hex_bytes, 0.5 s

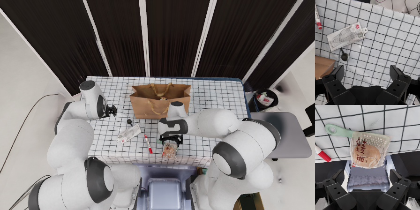R 71 1075 321, -8 90 -43, 98 0 -18, 85. L -328 938 465, 0 100 1, -98 0 -21, 85. Camera 1182, -1 86 50, 100 1 0

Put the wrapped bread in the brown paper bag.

8617EDA8584A7E48B500080080080080080080000B
